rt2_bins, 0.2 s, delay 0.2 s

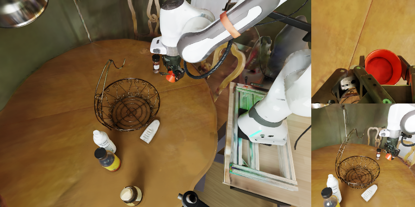R 439 -64 170, -8 -10 -99, -79 62 0, 54. Camera 363 465 732, 16 -52 -84, -95 -30 0

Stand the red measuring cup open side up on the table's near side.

0 112 119 115 116 137 132 216
